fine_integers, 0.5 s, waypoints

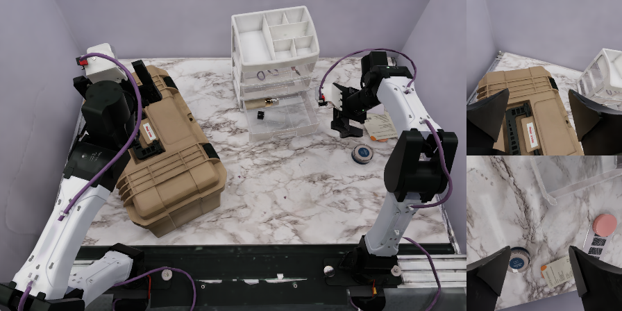R 411 -293 117, 21 38 -90, 98 -12 17, 84. L 343 264 384, 98 16 -8, 17 -97 18, 87. Camera -165 41 952, 49 -1 -87, -2 -100 0
41095,-29286,11729,-21606,-19739,-6328,8394,34338,26400,38430,22636,3924,21130,8700

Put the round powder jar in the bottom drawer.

36332,-36331,8086,-22296,-18809,-3739,8454,34339,26415,38440,22633,3929,21139,8700
